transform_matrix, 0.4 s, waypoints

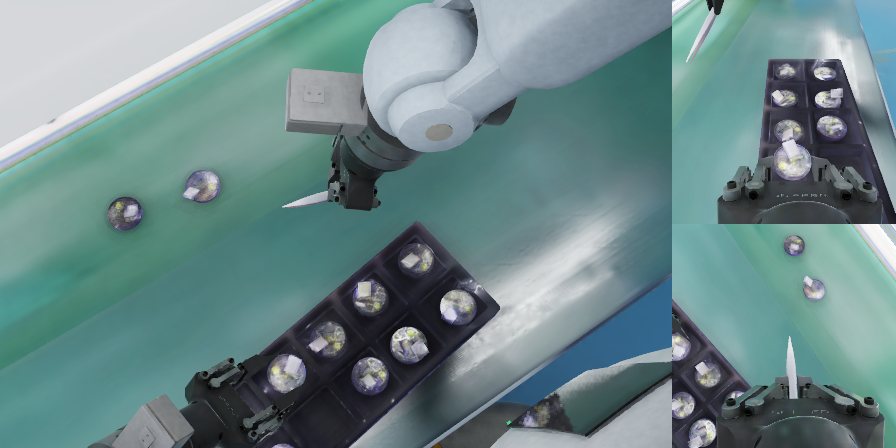R 403 -5 156, 19 16 -97, 83 -56 7, 9. L 288 132 49, 10 -74 -67, -99 -14 0, 41. Camera 136 163 967, 28 -18 -94, -54 -84 0
right matrix: 0.532 0.825 0.189 0.403 0.813 -0.560 0.158 -0.005 0.237 0.069 -0.969 0.156; gripper: 0.009
left matrix: 0.096 -0.990 0.103 0.288 -0.662 -0.141 -0.736 0.132 0.744 0.003 -0.669 0.049; gripper: 0.041

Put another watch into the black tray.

right matrix: 0.532 0.825 0.190 0.403 0.813 -0.561 0.159 -0.005 0.238 0.070 -0.969 0.156; gripper: 0.000
left matrix: 0.096 -0.990 0.103 0.287 -0.661 -0.141 -0.737 0.133 0.744 0.002 -0.668 0.042; gripper: 0.027
